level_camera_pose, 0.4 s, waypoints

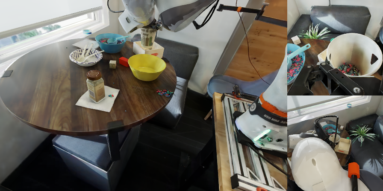R 45 193 712, 20 50 84, 97 2 -24, 79. Camera 371, 7 66 75, 99 -11 0
R511548428520550584597502476079

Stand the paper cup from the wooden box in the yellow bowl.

R512550400523551583597500474079
